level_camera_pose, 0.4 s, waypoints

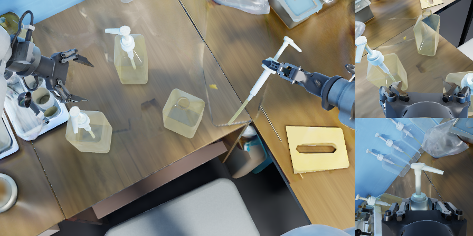R 232 984 415, -62 54 57, 69 73 6, 39. L -224 1014 377, 60 80 2, -13 12 -98, 89. Camera 1216, 0 96 27, 100 0 0
R558746354438554557569573506039 L444753344560580502487512402089

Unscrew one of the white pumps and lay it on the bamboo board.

R575763340454572552559568458022 L430752337561579505493511401089
